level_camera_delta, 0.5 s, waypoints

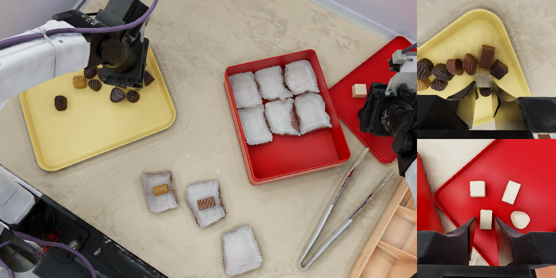R 343 726 259, 1 73 69, 100 0 -2, 34. L -170 725 328, 3 95 30, 99 1 -13, 27. Camera 751, 0 96 27, 100 0 0

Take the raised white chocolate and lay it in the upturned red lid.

R495456491500500501501 L501456500501500500494
